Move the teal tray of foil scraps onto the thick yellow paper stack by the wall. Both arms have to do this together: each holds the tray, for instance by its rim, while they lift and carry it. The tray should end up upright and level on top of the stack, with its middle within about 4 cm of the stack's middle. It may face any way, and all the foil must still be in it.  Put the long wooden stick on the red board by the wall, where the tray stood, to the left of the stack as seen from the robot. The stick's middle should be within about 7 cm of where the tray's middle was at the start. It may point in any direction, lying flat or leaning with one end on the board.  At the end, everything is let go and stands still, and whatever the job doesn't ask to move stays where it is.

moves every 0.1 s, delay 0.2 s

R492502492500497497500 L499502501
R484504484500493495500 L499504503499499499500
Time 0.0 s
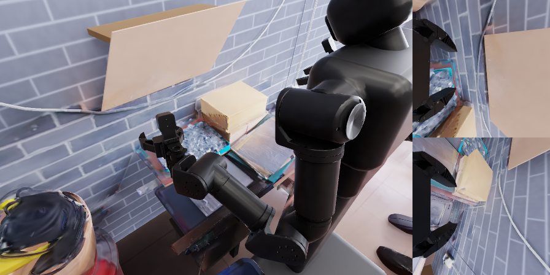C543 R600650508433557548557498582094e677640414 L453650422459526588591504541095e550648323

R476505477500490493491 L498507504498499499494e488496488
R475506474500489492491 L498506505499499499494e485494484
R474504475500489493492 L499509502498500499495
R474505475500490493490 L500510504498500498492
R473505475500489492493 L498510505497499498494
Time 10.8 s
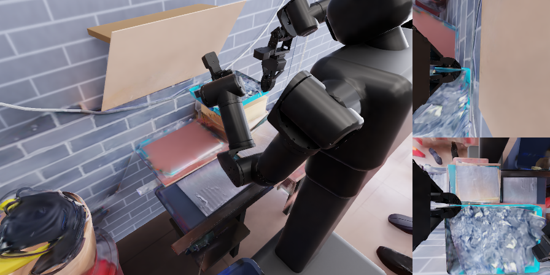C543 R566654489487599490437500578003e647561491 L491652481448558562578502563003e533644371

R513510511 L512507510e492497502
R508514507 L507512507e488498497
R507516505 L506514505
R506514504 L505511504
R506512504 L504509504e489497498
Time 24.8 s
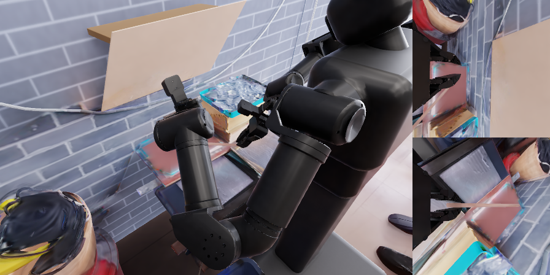C543 R529688439451586513508490599013e619606482 L461642421448559562578502563025e509626308

R473514505
R470515505
R481510505
R490513504
R494517503e497513491
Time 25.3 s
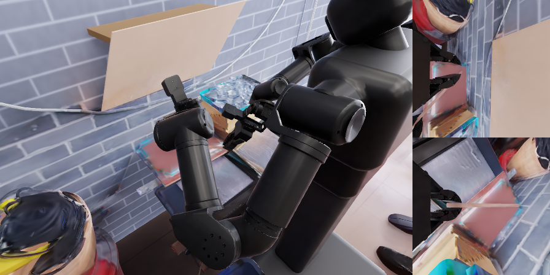C543 R517692440450586513509490599013e610609477 L461642421448559562578502563025e509626308

R496518501e498514490
R497514500
R496510501
R497508501
R498507501
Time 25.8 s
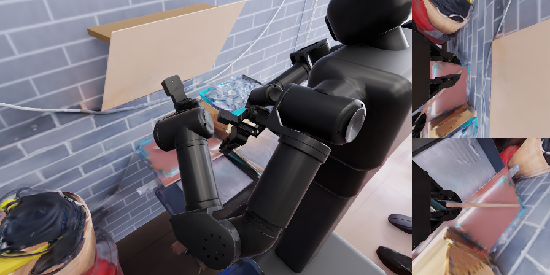C543 R514699441451586513509490599013e608612474 L461642421448559562578502563025e509626308

R498507500
R498507500
R499507500
R499506501
R500503501e501506496
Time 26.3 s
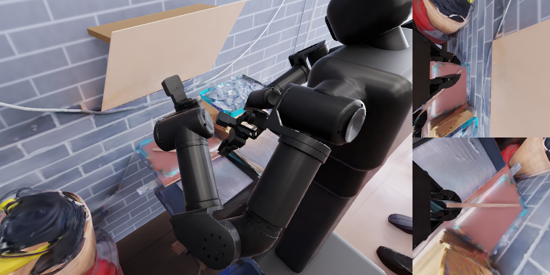C543 R513702441451586513509490599013e608614472 L461642421448559562578502563025e509626308

Re501505497
hold
hold
hold
R500500501501501499521
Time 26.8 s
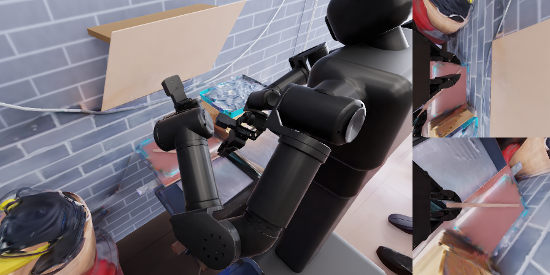C543 R513703441451586513509490599013e608615472 L461642421448559562578502563025e509626308

R500500500500500499521
R499500499500500500518
R499500501501500500508
hold
hold
hold
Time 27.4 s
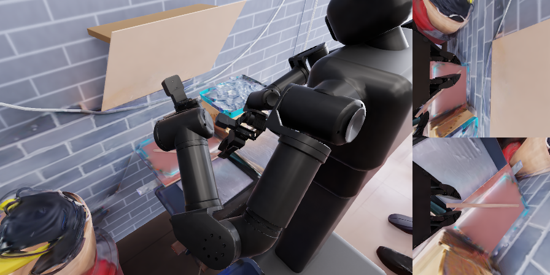C543 R513703441451586514509489599033e607614472 L461642421448559562578502563025e509626308

hold
R500490500
R500480500
R499464499
R500455496
R500451490e504493507
R502452486e503497504
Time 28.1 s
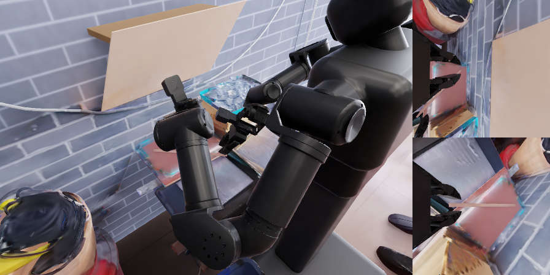C543 R514692440452587514510489599033e608612474 L461642421448559562578502563025e509626308

R503462484
R502471487
R500484494
R499494498
hold
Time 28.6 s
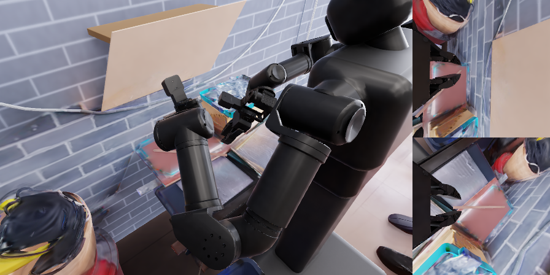C543 R515675435452586514509489599033e608609476 L461642421448559562578502563025e509626308

hold
hold
hold
hold
hold
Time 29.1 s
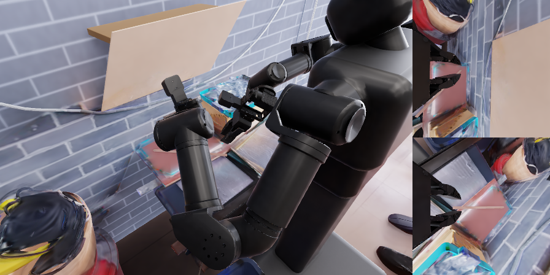C543 R515675434452586514509489599033e608608476 L461642421448559562578502563025e509626308

hold
hold
hold
hold
hold
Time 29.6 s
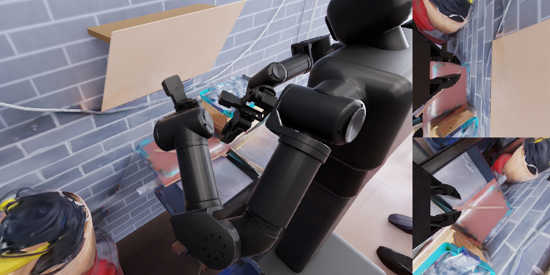C543 R515675434452586514509489599033e608608476 L461642421448559562578502563025e509626308

hold
hold
hold
hold
hold
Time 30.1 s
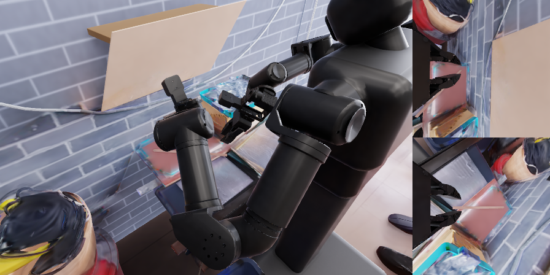C543 R515675434452586514509489599033e608608476 L461642421448559562578502563025e509626308

done
